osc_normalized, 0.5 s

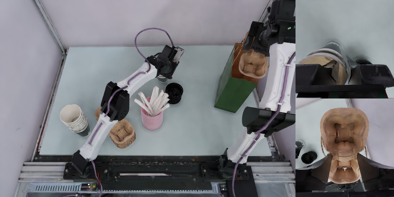R 386 -399 367, 62 -25 -74, -35 -94 2, 68. L 491 -83 84, 54 -36 -76, -57 -82 -2, 17. Camera -171 7 957, 50 3 -86, 1 -100 -3

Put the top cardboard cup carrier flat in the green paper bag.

[0.136, -0.038, -0.238, 0.056, 0.158, -0.006, -0.54, -0.001, 0.000, -0.005, -0.001, -0.008, -0.003, 0.56]
